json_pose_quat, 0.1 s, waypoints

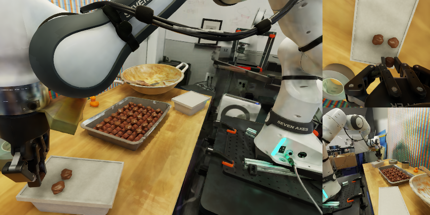R 517 515 97, 2 1 -100, -60 80 -1, 23. Camera 194 665 417, 34 -83 -44, -90 -42 11
{"arm": {"position": [0.517, 0.515, 0.097], "rotation": [0.012, -0.316, 0.949, 0.000], "gripper": 0.023}}

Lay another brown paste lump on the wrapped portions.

{"arm": {"position": [0.515, 0.514, 0.102], "rotation": [0.001, -0.316, 0.949, 0.004]}}
